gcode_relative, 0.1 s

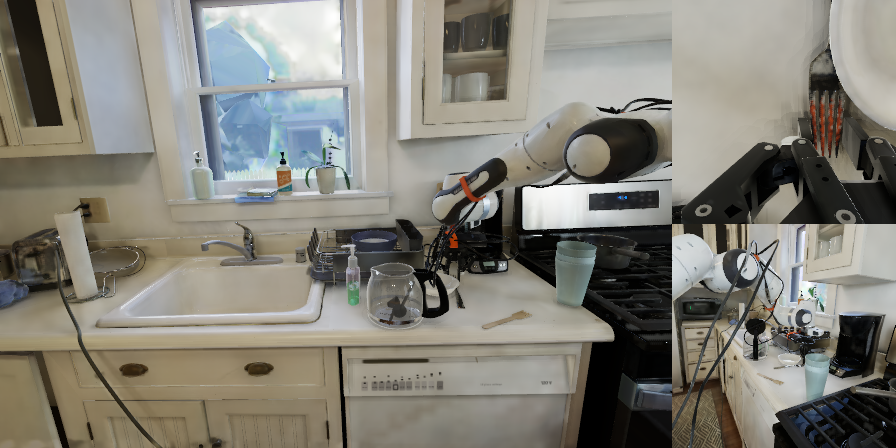R 749 -142 15, 3 -4 -100, 67 74 0, 30. Camera 49 677 453, 85 -47 -23, -49 -87 -4

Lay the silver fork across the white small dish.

G91 G1 X0.0 Y0.0 Z0.0 A0.0 B0.0 C0.0 S0.1
